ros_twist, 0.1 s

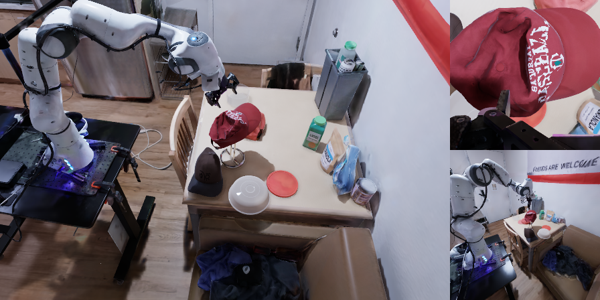R 672 226 415, 26 24 -93, 65 68 35, 88. Camera 825 -733 1253, -10 63 -77, 98 18 1

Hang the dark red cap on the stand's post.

twist: {linear: {x: 0.000, y: -0.004, z: 0.001}, angular: {x: 0.00, y: 0.00, z: 0.00}}
gripper: {position: 0.088}
